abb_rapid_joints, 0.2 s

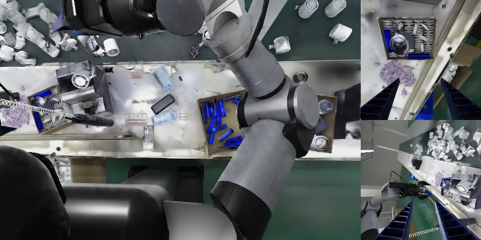R joints -57 -43 20 -106 -100 65 -47, 382 61 454, 11 92 -38, 27 -40 -88, 44. L joints 8 100 -9 -123 83 63 124, 231 411 190, 0 0 -100, -93 -38 1, 79. Camera 154 -198 855, 10 6 -99, 0 -100 -6
T_ROB_R: MoveAbsJ [-57.1,-42.6,20.3,-106.4,-100.2,65.4,-47.1], vmax, fine, tool0;
T_ROB_R: g_MoveTo 43.8;
T_ROB_L: MoveAbsJ [8.1,100.4,-9.3,-122.9,82.5,63.0,124.3], vmax, fine, tool0;
T_ROB_L: g_MoveTo 78.6;

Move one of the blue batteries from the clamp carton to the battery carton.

T_ROB_R: g_MoveTo 44.4;
T_ROB_L: MoveAbsJ [5.3,96.5,-11.9,-121.7,79.5,65.1,124.4], vmax, fine, tool0;
T_ROB_L: g_MoveTo 78.5;
